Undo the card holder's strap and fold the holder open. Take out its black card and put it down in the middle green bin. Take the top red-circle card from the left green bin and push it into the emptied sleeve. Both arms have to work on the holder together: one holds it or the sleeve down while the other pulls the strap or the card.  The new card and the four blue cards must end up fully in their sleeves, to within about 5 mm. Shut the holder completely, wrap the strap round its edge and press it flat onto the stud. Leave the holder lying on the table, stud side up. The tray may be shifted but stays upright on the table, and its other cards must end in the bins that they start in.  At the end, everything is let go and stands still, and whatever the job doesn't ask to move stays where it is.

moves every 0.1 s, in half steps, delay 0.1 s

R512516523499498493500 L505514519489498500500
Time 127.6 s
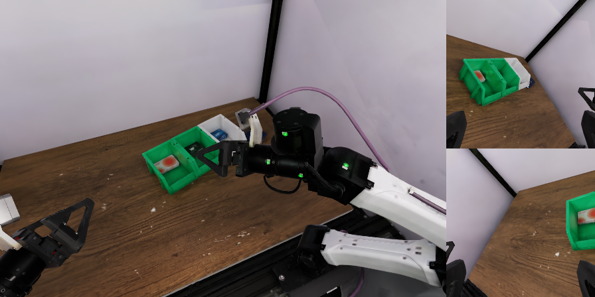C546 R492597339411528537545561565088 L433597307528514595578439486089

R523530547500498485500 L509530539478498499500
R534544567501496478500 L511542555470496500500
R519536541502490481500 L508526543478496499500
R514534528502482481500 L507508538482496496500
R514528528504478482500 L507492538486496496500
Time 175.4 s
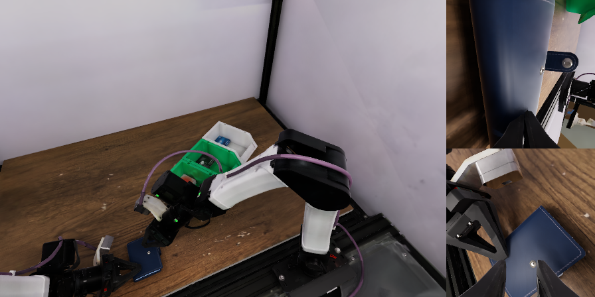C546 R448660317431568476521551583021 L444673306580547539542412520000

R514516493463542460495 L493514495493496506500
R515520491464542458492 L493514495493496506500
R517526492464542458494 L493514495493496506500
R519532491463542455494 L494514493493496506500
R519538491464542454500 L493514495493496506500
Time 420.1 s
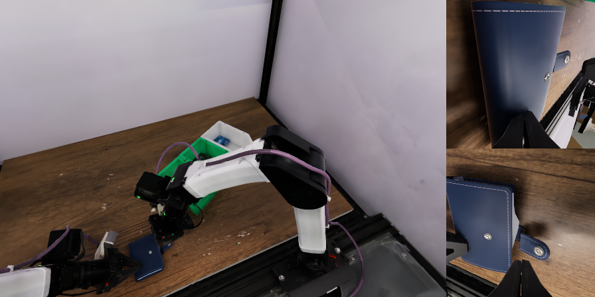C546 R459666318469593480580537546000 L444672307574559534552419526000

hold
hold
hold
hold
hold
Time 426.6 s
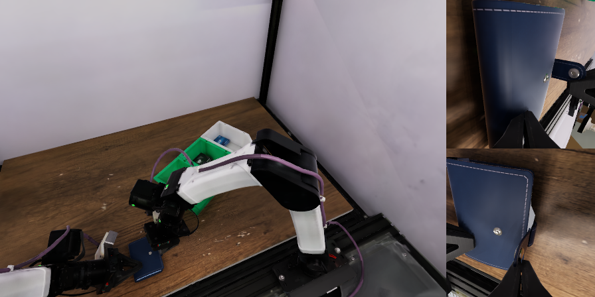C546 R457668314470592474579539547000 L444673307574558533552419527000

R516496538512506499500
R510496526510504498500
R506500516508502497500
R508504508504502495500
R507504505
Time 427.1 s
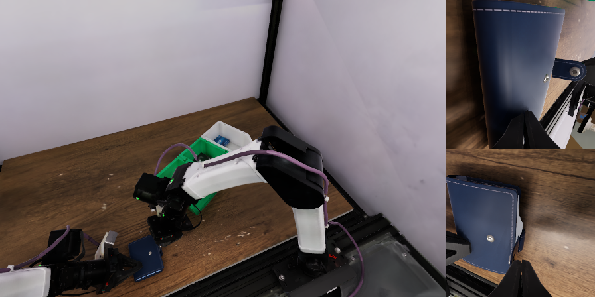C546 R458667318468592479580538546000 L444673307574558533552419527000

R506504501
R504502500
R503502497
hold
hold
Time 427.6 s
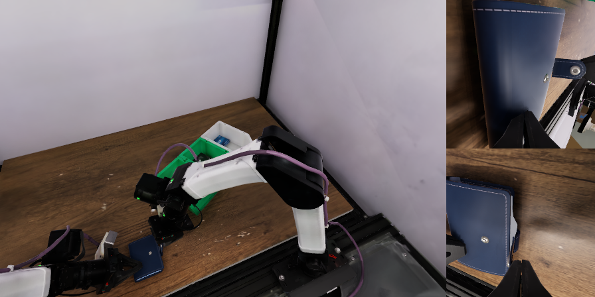C546 R459668318470593479581537546000 L444673307574558533552419527000

hold
hold
hold
hold
hold
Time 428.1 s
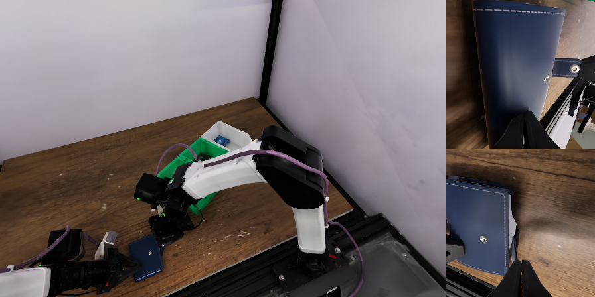C546 R459668318470593479581536546000 L444673307574558533552419527000

hold
hold
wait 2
R485498495498500504500
R473498488497500507500
R463498486496500509500
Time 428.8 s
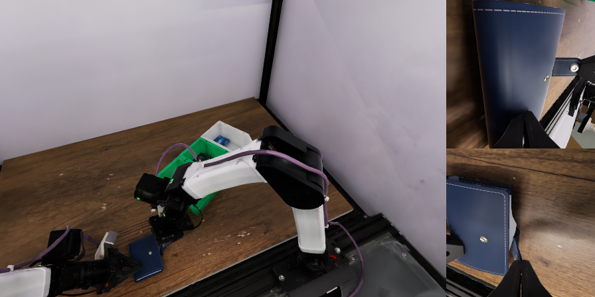C546 R459667318469593479581537546000 L444673307574558533552419527000

R457500483495500511500
R462506481494500508500
R464508478495498507500
R468510479
R468510479
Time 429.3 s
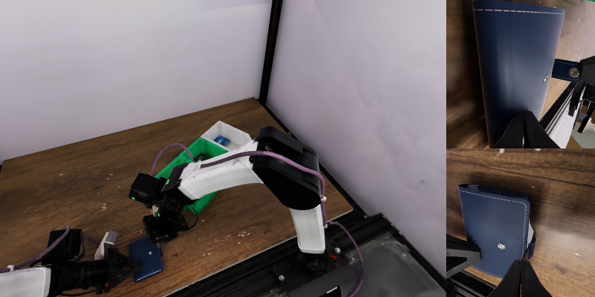C546 R454667317466592479580540545000 L444673307574558533552419527000

R468510479
R468510479
R468510479
R469508480
R475508482
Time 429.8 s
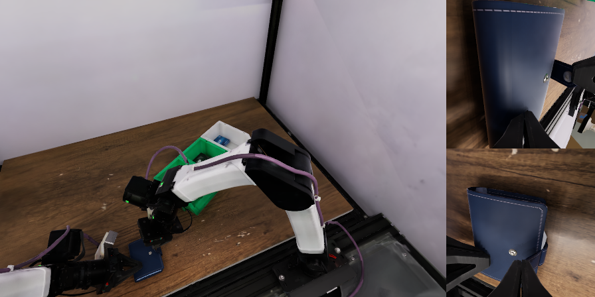C546 R451668316466592479580540544000 L444673307574558533552419527000

R479506484
R482506486
R484506486
R484508486
R486508487
R485508489
R491504492
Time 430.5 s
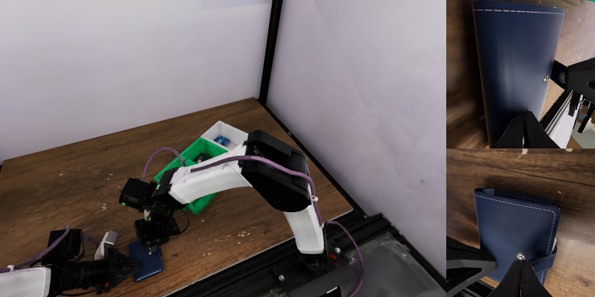C546 R449668315465591478579541545000 L444673307574558533552419527000

R497500497
hold
R503498503
R503500503
R503500503
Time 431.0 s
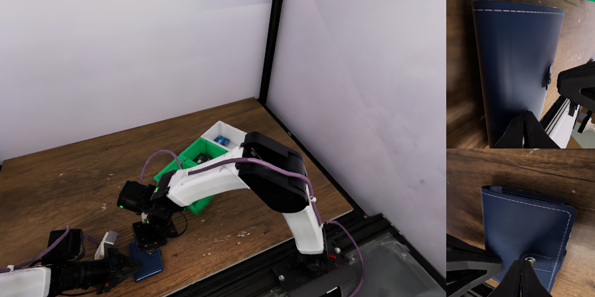C546 R448669314465591477579542545000 L444673307574558533552419527000

R503500503
R503500503
R503500503
R504500502
hold
R503504499
R501510498
R501514498
R501520498
R502524501
R504530500
R506528501
R507526499
R507522499
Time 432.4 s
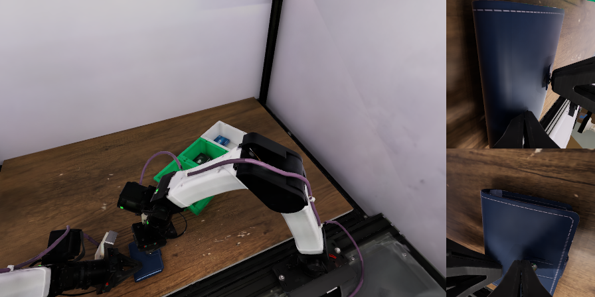C546 R447670314464590477578543545000 L444673307574558533552419527000

R507518499
R509518500
R509518500
R509518500
R504512500
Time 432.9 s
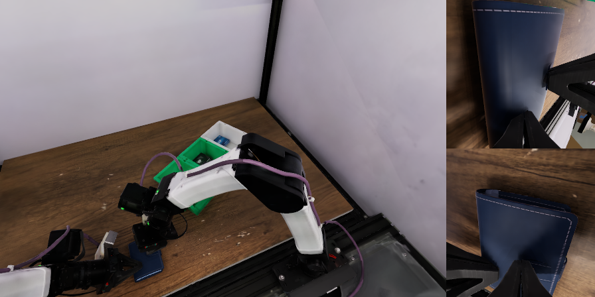C546 R448671314464591477579542545000 L444673307574559533552419527000

R502506501
R502506501
R502506501
R502506501
R502506501
R502506501
R503506499
R503506499
R502506501
R502506501
R504508502
R504512502
R504514502
R504516500
R504516500
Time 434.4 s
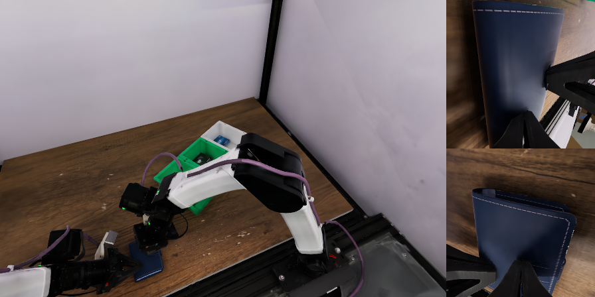C546 R448671314464590476579543544000 L444673307574559533552419527000

R504516500
R504516500
R504516500
R504516500
R504516500
R504516500
R504516500
R504516500
R504516500
R504516500
R504516500
R504516500
R504494500 L500482500
R504472500 L500464500
R523448508503500497514 L478444490500500500514
R539426515503500497509 L458428482502502496510
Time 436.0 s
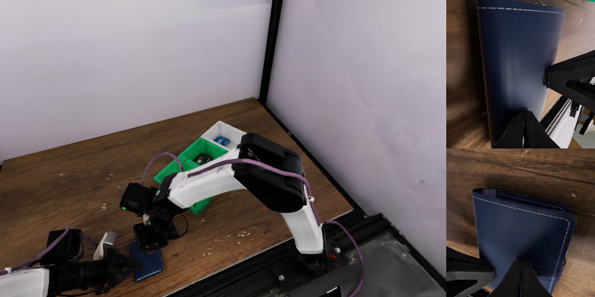C546 R448671314464590476578544544001 L443671306572560534554420528001

R559408526503500497517 L445426476502502495519
R567400531504498502508 L453436462500508491509
R566404533503498503507 L474442454497512488507
R551428522 L495452461498514484500
R545442513503494499512 L500452470502512486511
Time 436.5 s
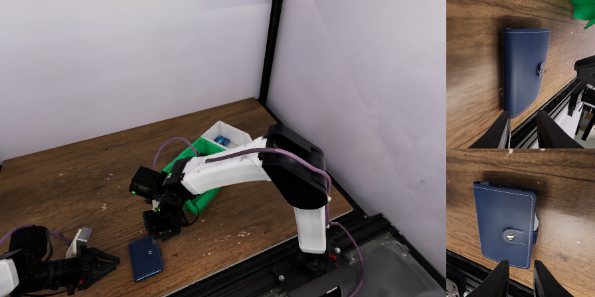C546 R457660319464591478580542542018 L430662304568564536556423530020

R541450507502492501512 L500454476503510484511
R541448507502494501508 L494452484505506485507
R537442510500494504500 L495454491506506485500
R530444507500494504500 L500460491505506485500
R527450503500494504500 L503464493505504485500
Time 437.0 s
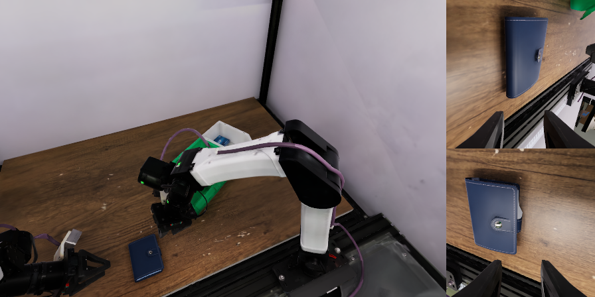C546 R462656321466591478581540543030 L428658300570563533557423528030

R526454500500494504500 L502464496505502485500
R523452501500494504500 L501464498506502487500
R525452502500496504500 L497464501506500487500
R521454503502496505500 L499466502506500487500
R516458498502496505500 L503472503506500487500
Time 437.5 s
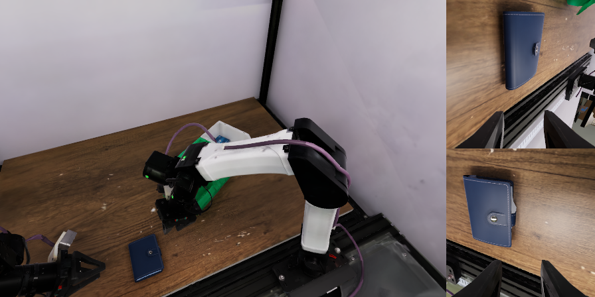C546 R465654322467592478581540543030 L426656299571562533556422527030

R512460497501494507500 L507474505504500486500
R512464499500496504500 L508476506503500488500
R510466498500496504500 L508476508505498489500
R510466498500496504500 L505476509505498489500
R505468498501496507500 L505478509505498489500
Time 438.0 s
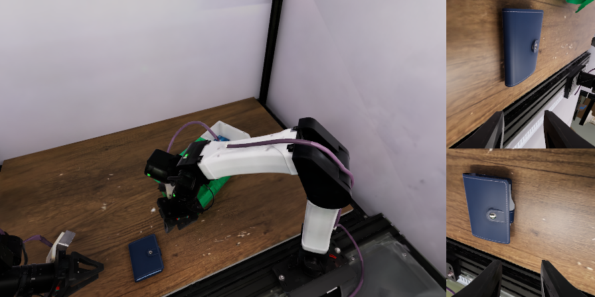C546 R466653322467592477581540544030 L426655298572562532556421527030

R501474498501496507500 L506482507504498491500
R498486499 L505490504503498493500
R497496501 L504494502
R497500503
R495500502
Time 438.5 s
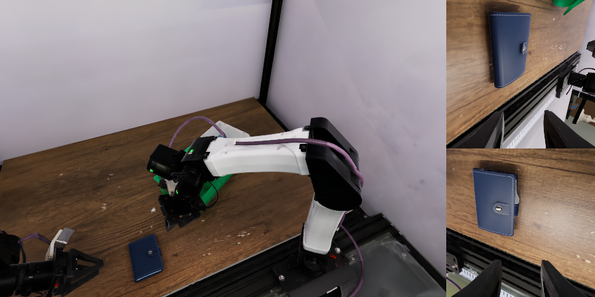C546 R467649322465591477579542546030 L427653299574558534552418526030

R495500502
R496500500
R496502500
R497502501
R497502501
R497502501
R497504501
R497504501
R498504499
hold
R498504499
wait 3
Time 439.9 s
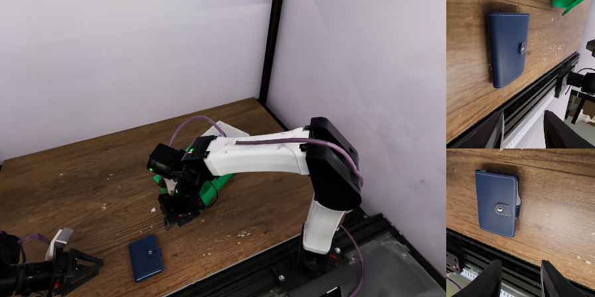C546 R467649322465591477578542546030 L427653299574557534551418526030

hold
hold
hold
hold
hold
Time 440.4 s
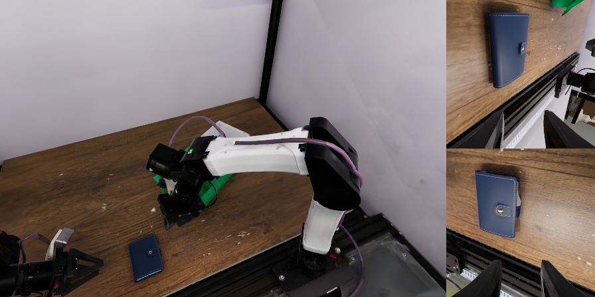C546 R466649322464591477578542546030 L427653299574557534551418526030

done
